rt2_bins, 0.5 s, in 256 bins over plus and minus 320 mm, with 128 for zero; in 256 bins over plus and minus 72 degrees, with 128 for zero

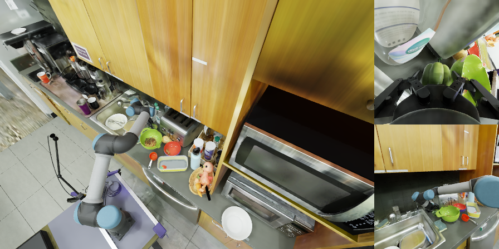R 705 337 51, -3 -65 -76, -63 -58 52, 85. Camera 80 -481 1316, 51 36 -78, 58 -81 0

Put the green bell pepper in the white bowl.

0 128 128 128 128 128 128 12
